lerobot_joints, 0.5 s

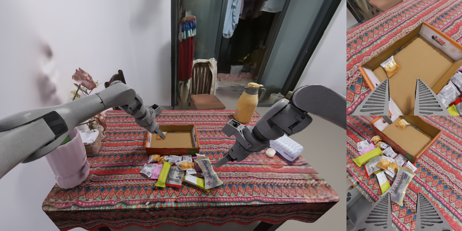R joints -12 -72 -36 -127 102 -78 -23, 451 -198 152, 28 25 -93, 67 -74 0, 68. L joints -15 36 68 -79 -62 64 -5, 677 104 102, 38 -27 -88, -65 -76 -5, 68. Base. Camera 49 23 677, 82 0 -57, 0 -100 0
{"right_j1.pos": -11.6, "right_j2.pos": -72.1, "right_j3.pos": -35.9, "right_j4.pos": -126.8, "right_j5.pos": 102.5, "right_j6.pos": -78.2, "right_j7.pos": -23.2, "right_grip.pos": 56, "left_j1.pos": -14.7, "left_j2.pos": 35.9, "left_j3.pos": 67.9, "left_j4.pos": -78.9, "left_j5.pos": -61.7, "left_j6.pos": 64.4, "left_j7.pos": -4.7, "left_grip.pos": 57, "forward.pos": 0.0, "left.pos": 0.0, "turn_left.pos": 0.0}

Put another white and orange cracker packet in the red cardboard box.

{"right_j1.pos": -11.6, "right_j2.pos": -72.1, "right_j3.pos": -35.9, "right_j4.pos": -126.8, "right_j5.pos": 102.5, "right_j6.pos": -78.2, "right_j7.pos": -23.2, "right_grip.pos": 56, "left_j1.pos": -33.4, "left_j2.pos": 38.0, "left_j3.pos": 96.8, "left_j4.pos": -84.4, "left_j5.pos": -36.1, "left_j6.pos": 52.3, "left_j7.pos": -43.9, "left_grip.pos": 45, "forward.pos": 0.0, "left.pos": 0.0, "turn_left.pos": 0.0}
